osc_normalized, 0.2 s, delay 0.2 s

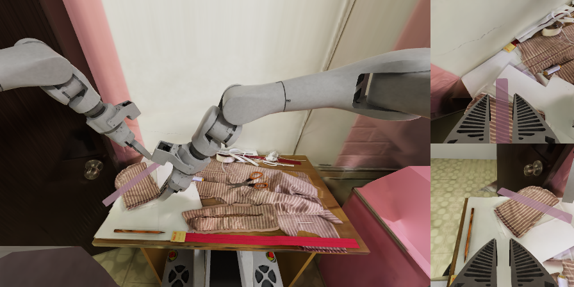R 142 207 77, 8 56 -82, 100 -9 4, 26. L 307 311 117, 31 -25 -92, -61 -79 0, 48. Base. Camera -231 26 549, 81 1 -58, 0 -100 0

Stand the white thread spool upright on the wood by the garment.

[0.135, -0.106, 0.006, 0.129, -0.007, -0.023, 0.49, -0.009, -0.001, -0.017, 0.001, 0.006, -0.001, 0.16, 0.000, 0.000, 0.000]
